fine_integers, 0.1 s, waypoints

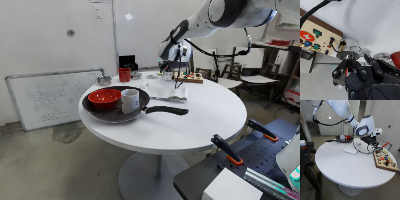R 869 -192 70, 56 -9 -82, 14 99 -1, 44. Camera -18 480 402, 75 -47 -45, -52 -85 2
86910,-19174,6953,1771,25330,-641,4421

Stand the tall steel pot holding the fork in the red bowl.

88000,-19236,6057,1745,25157,-431,4422
